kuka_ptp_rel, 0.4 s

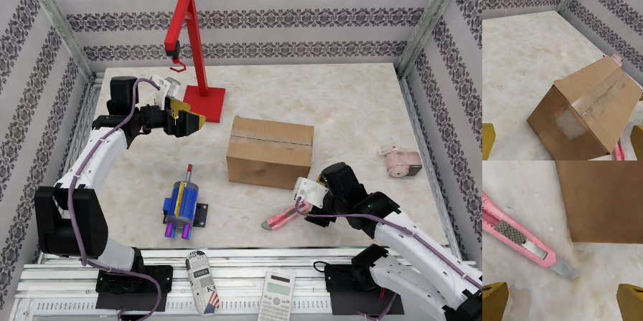R joints 32 48 30 -38 0 -40, 195 -183 98, 48 29 -83, 86 -36 37, 76. L joints -1 87 66 -18 56 5, 374 140 244, 37 -85 -36, -73 -51 45, 93. Camera -169 3 956, 49 2 -87, 0 -100 -2

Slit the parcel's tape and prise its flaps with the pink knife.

R: PTP_REL {A1 9.98, A2 11.38, A3 7.16, A4 -5.89, A5 2.27, A6 -3.26}
R: GRIP(63.5)
L: PTP_REL {A1 0.03, A2 -0.20, A3 -0.39, A4 0.42, A5 -0.19, A6 -0.06}
